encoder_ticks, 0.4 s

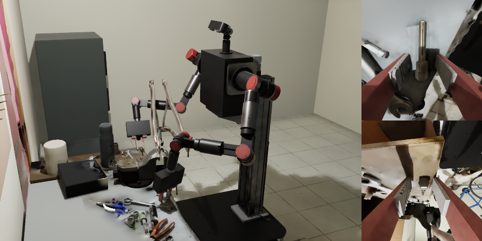R joints 124 -99 -57 -68 11 105 76, 424 -218 16, 7 59 -81, -99 11 0, 31. L joints -115 -59 141 -95 -44 74 21, 447 322 -1, 11 -24 -97, -91 -41 -1, 38. Camera 864 1674 889, -32 -88 -34, -94 34 0
3461,925,1403,1271,2168,3244,2908,31,737,1379,3652,967,1548,2893,2292,38

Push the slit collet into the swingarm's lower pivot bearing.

3461,925,1403,1271,2168,3244,2908,0,736,1377,3653,969,1546,2893,2293,0
